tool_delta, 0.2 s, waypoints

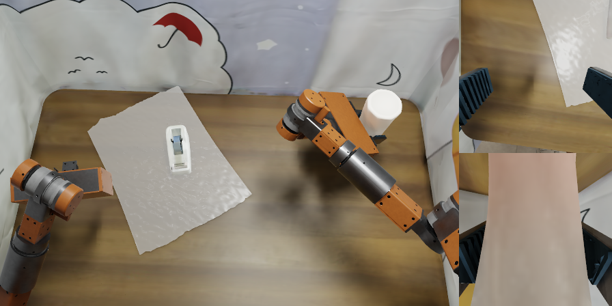R 326 926 481, 75 58 32, -38 -1 92, 60. L -308 899 313, -4 97 24, 99 1 13, 88. Camera 1055, 0 91 41, 100 0 0

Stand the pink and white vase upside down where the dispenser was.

R505499511500500499459 L500498500501498500501
